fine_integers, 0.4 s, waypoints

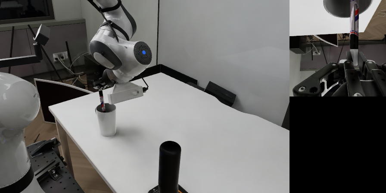R 406 249 222, 1 80 -60, -100 6 6, 12. Camera -14 -527 630, 57 68 -47, 77 -64 0
40615,24858,22153,-16019,17481,8615,1236

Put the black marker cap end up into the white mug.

42102,24487,17385,-15696,17660,9105,0
